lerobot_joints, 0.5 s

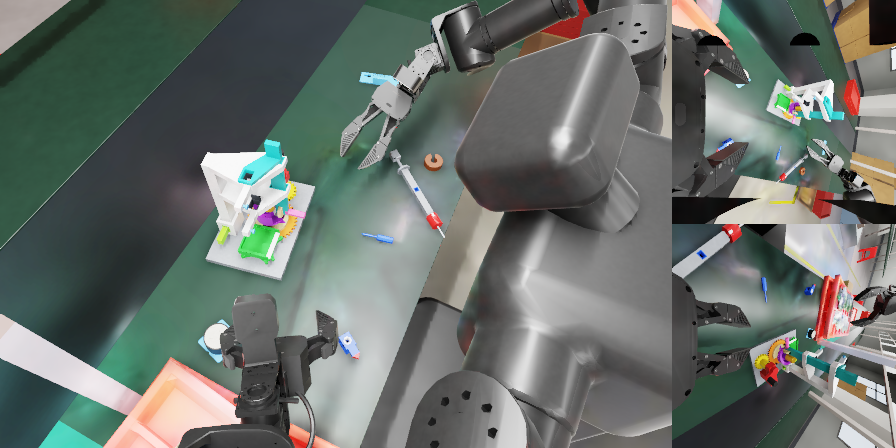R joints -67 -87 107 -97 -36 -30 37, 377 -274 92, 24 75 -62, 96 -11 24, 42. L joints -58 101 -73 -154 77 31 1, 296 137 191, 40 -58 -71, -82 -57 0, 108. Camera 101 321 886, 25 -46 -85, -88 -47 0
{"right_j1.pos": -67.0, "right_j2.pos": -87.0, "right_j3.pos": 107.1, "right_j4.pos": -96.7, "right_j5.pos": -35.6, "right_j6.pos": -29.8, "right_j7.pos": 36.8, "right_grip.pos": 39, "left_j1.pos": -58.1, "left_j2.pos": 100.7, "left_j3.pos": -72.6, "left_j4.pos": -153.6, "left_j5.pos": 77.2, "left_j6.pos": 31.3, "left_j7.pos": 0.9, "left_grip.pos": 100}

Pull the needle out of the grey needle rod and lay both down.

{"right_j1.pos": -71.7, "right_j2.pos": -87.3, "right_j3.pos": 103.4, "right_j4.pos": -94.7, "right_j5.pos": -24.1, "right_j6.pos": -31.1, "right_j7.pos": 52.9, "right_grip.pos": 39, "left_j1.pos": -58.1, "left_j2.pos": 100.7, "left_j3.pos": -72.6, "left_j4.pos": -153.6, "left_j5.pos": 77.2, "left_j6.pos": 31.3, "left_j7.pos": 0.9, "left_grip.pos": 100}
